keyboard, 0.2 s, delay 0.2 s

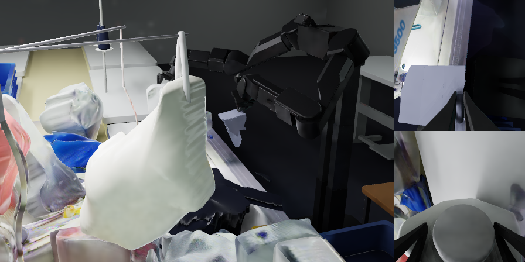R -161 671 2445, -42 83 -38, 82 52 23, 88. L 179 612 1952, -18 83 53, 94 -2 35, 9. Camera 859, 0 34 94, 100 0 0

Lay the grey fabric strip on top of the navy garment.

R> l1 x1 L> d2 r5 s2 i1 x9
